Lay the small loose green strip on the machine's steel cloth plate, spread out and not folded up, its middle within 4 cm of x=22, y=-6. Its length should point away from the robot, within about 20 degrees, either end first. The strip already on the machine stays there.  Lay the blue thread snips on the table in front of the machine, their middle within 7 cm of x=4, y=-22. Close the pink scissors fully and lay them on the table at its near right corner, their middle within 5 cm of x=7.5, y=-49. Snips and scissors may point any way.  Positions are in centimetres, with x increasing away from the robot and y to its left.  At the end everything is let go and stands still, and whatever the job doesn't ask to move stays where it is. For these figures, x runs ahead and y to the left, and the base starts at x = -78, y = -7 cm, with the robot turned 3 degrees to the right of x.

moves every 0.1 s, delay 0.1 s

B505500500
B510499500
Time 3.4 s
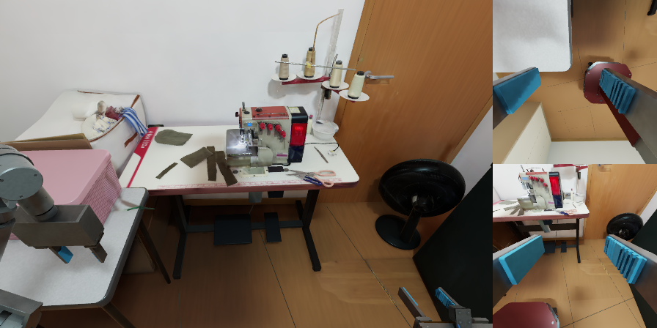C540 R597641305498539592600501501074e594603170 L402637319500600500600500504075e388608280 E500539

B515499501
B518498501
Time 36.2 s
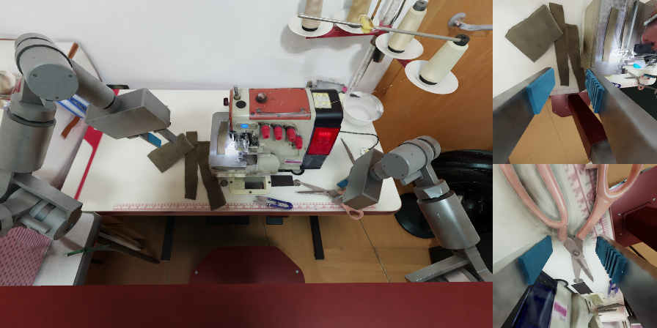C561 R570678317481598510456501410053e600625252 L446633337530594514595469501039e397603287 E500560

R500509500
R500506500
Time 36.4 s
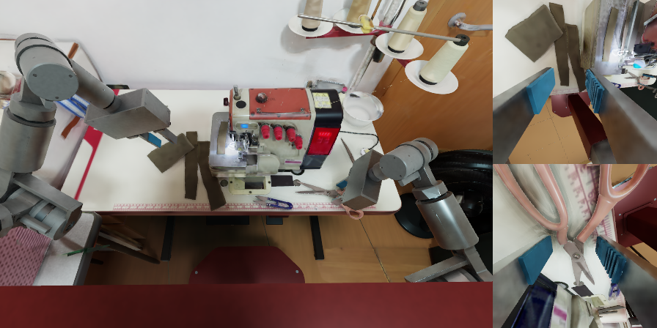C561 R570680317481598510456501410053e600625251 L446633337530594514595469501039e397603287 E500560

R500504500
R500502500500501500460
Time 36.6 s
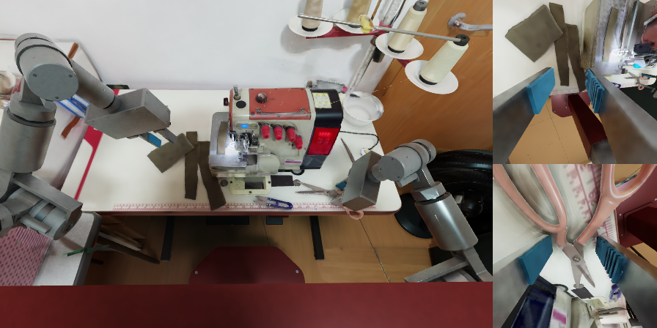C561 R570681317481598510456501410053e600625251 L446633337530594514595469501039e397603287 E500560

R500501500500501500460
R500500500500500500468
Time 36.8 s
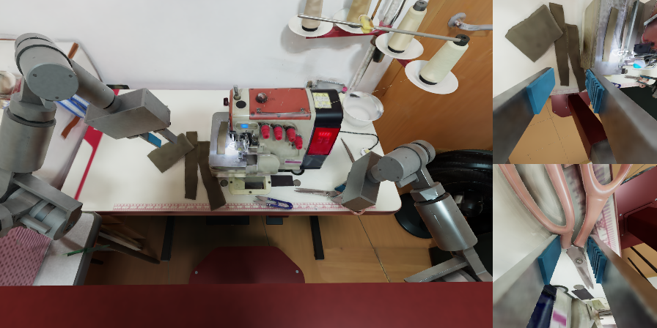C561 R570681317481598510456501410029e600625251 L446633337530594514595469501039e397603287 E500560

R500500500500500500474
R500500500500500500474
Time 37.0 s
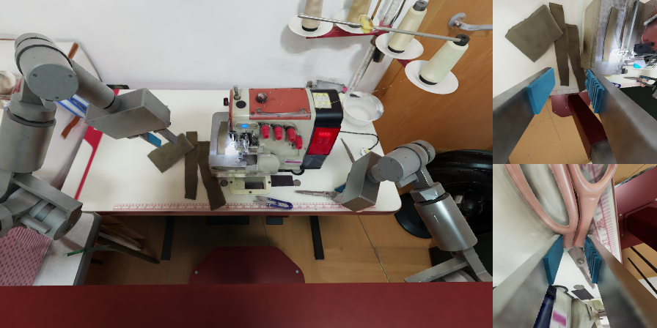C561 R570681317481598511456501410026e599626251 L446633337530594514595469501039e397603287 E500560

R500500500500500500474
R501494499
R502488499
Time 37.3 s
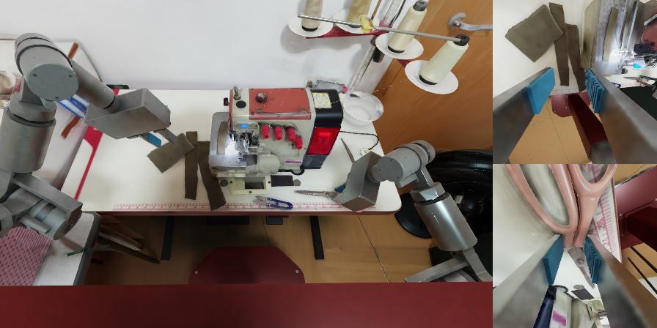C561 R570681317481598511456501410026e599626251 L446633337530594514595469501039e397603287 E500560

R508485499
R514484498
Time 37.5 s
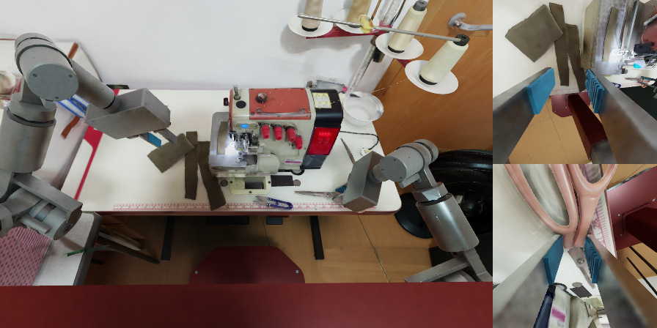C561 R570679316480598510456500410026e600625251 L446633337530594514595469501039e397603287 E500560

R510491499
R503498500
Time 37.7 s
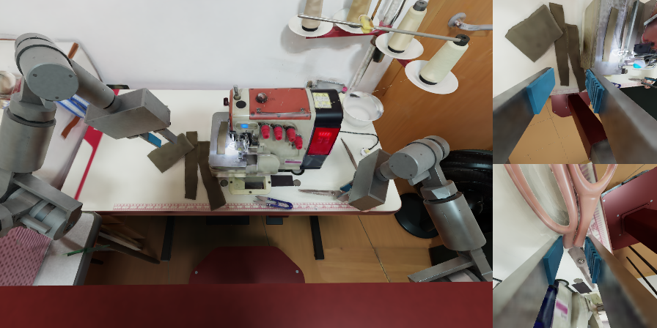C561 R573676316481598510456500410026e601625251 L446633337530594514595469501039e397603287 E500560

hold
hold
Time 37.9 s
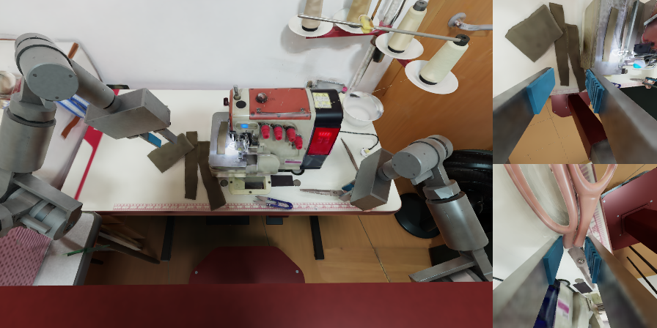C561 R574676316481598510455500411026e602625251 L446633337530594514595469501039e397603287 E500560

R523498506500494500490
R546497512500489500490
R542507516500492500490
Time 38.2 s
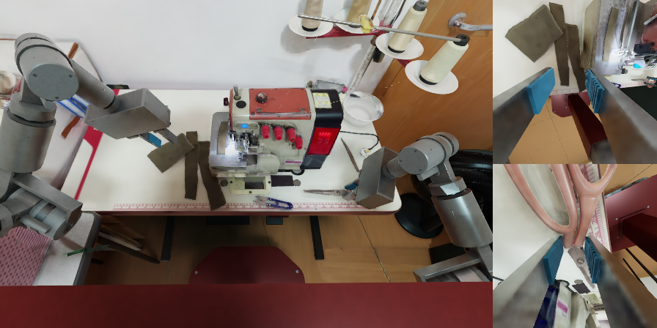C561 R576676317480597509460500408026e604624252 L446633337530594514595469501039e397603287 E500560

R528518516500496500490
R513517509
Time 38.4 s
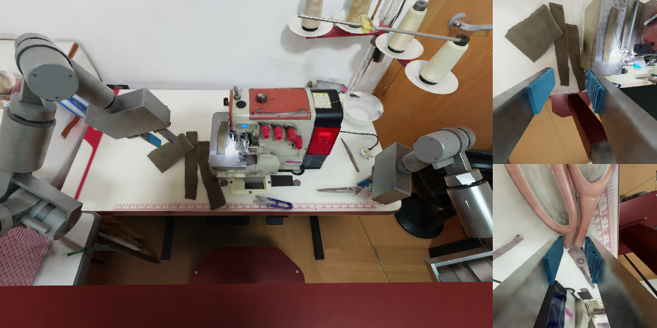C561 R588678320480598507467500406026e610621255 L446633337530594514595469501039e397603287 E500560

R505511503
R501506501
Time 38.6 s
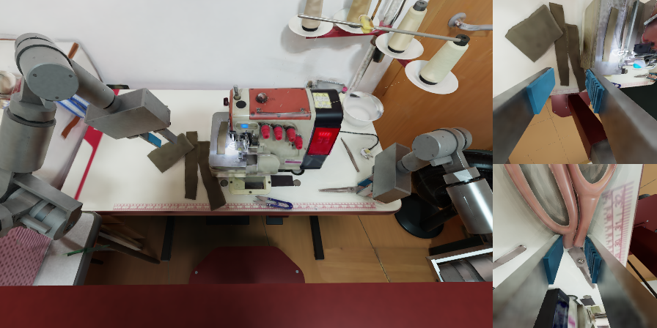C561 R590681322480598507467500406026e611621255 L446633337530594514595469501039e397603287 E500560

hold
hold
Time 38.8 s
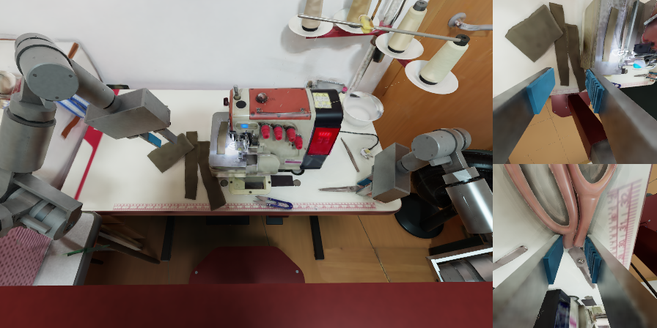C561 R590681323480598507467500406026e611621255 L446633337530594514595469501039e397603287 E500560

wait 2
R500500500500500500514
R500500500500500500510
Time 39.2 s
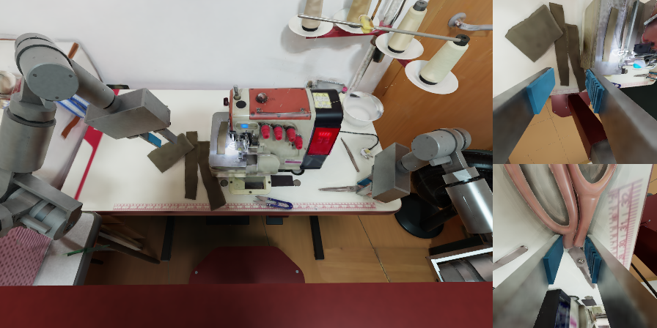C561 R590681323480598508467500406028e611621255 L446633337530594514595469501039e397603287 E500560

R500500500500500500505
hold
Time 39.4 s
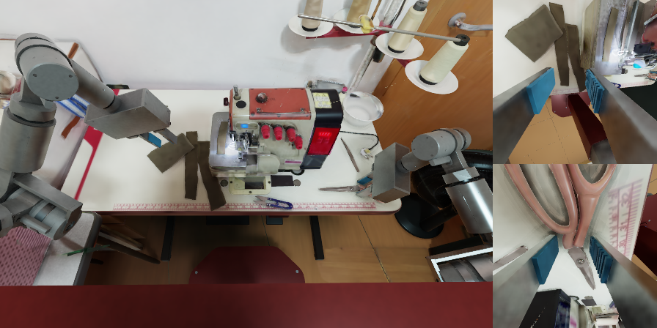C561 R590681323480598508467500406038e611621255 L446633337530594514595469501039e397603287 E500560

hold
hold
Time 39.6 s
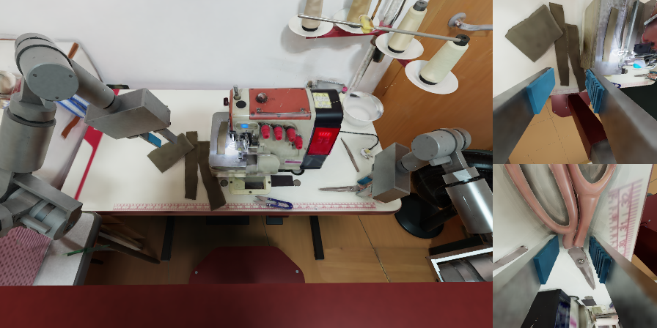C561 R590681323480598508467500406037e611621255 L446633337530594514595469501039e397603287 E500560

hold
R499490499
R498480499
R499468494
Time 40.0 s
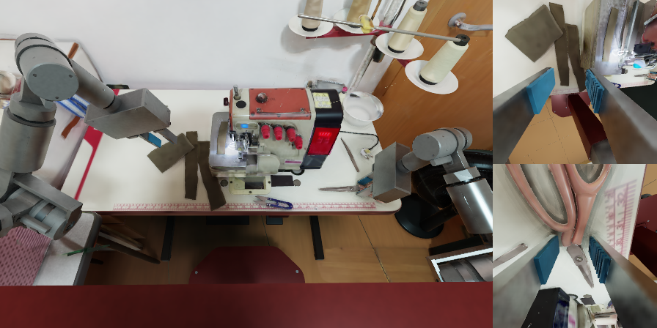C561 R590680322480598507468500405036e611621255 L446633337530594514595469501039e397603287 E500560

R501459489
R502456486
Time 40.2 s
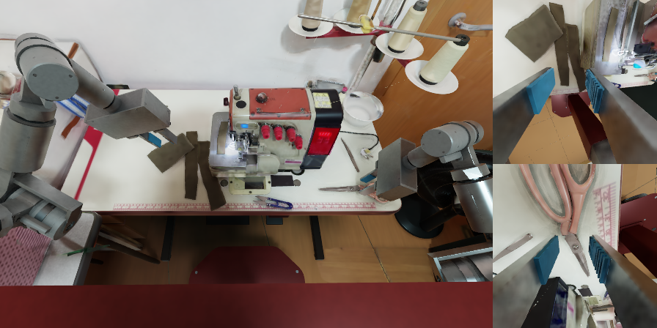C561 R589672320479598507468500405036e611620257 L446633337530594514595469501039e397603287 E500560

R501456485
R501475492
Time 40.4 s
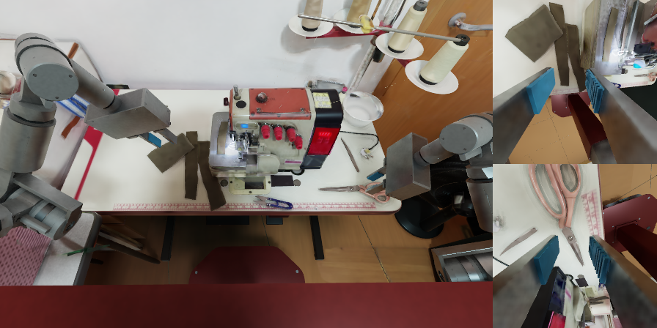C561 R589665318479598507468500405036e612619257 L446633337530594514595469501039e397603287 E500560

R501494499
hold
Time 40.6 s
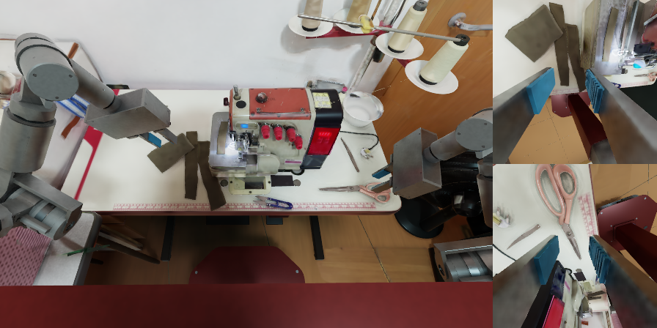C561 R590658317480598508468501405036e613618259 L446633337530594514595469501039e397603287 E500560

hold
hold
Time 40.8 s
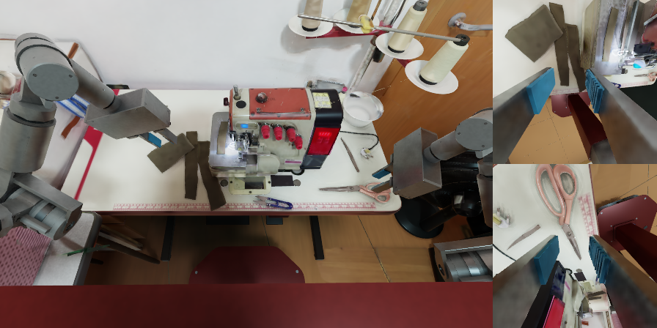C561 R590658317480598508468501405036e613618259 L446633337530594514595469501039e397603287 E500560

hold
hold
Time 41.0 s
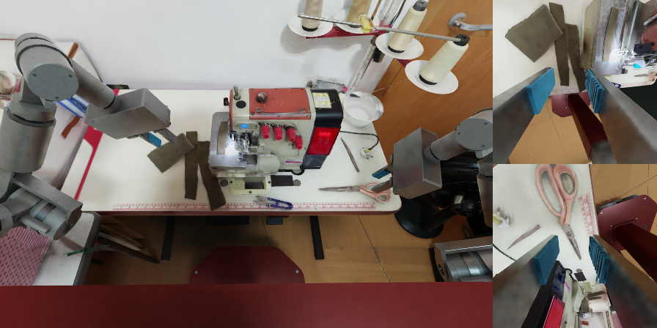C561 R590658317480598508468501405036e613618259 L446633337530594514595469501039e397603287 E500560

hold
hold
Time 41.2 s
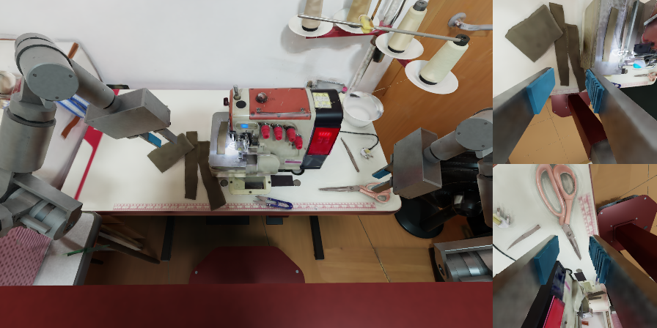C561 R590658317480598508468501405036e613618259 L446633337530594514595469501039e397603287 E500560

hold
hold
